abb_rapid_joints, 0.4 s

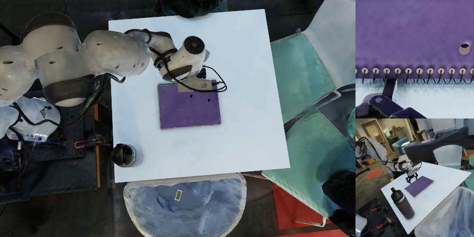R joints 1 48 10 -102 -15 147 -69, 626 121 1, -1 -2 -100, -100 4 1, 88. Camera 529 -256 1116, 3 18 -98, 99 -12 0
MoveAbsJ [1.4,47.8,9.5,-101.8,-14.9,147.4,-68.6], vmax, fine, tool0;
g_MoveTo 87.6;

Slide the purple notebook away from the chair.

MoveAbsJ [-1.4,46.9,10.4,-103.6,-14.4,148.7,-71.5], vmax, fine, tool0;
